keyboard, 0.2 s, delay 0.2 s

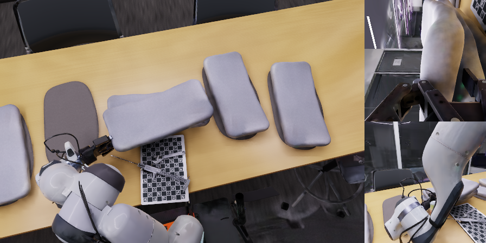R -252 1169 458, 83 0 56, 0 100 0, 49. Camera 1299, 2 91 42, 100 -2 0

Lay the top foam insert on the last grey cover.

> r22 x40
